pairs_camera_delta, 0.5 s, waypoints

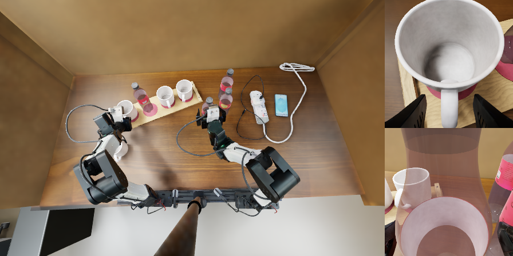R 80 -94 813, -15 -82 55, 99 -17 1, 93. L -363 -48 886, -3 -44 90, 100 -9 -1, 44. Camera 879, -4 -34 -94

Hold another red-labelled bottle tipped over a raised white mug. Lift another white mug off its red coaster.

R: position x=-3 y=-2 z=+0 rotation rx=+0.2 ry=-0.1 rz=-0.1 grip=+1 | L: position x=-1 y=-2 z=+0 rotation rx=+0.5 ry=-0.3 rz=+0.0 grip=+1
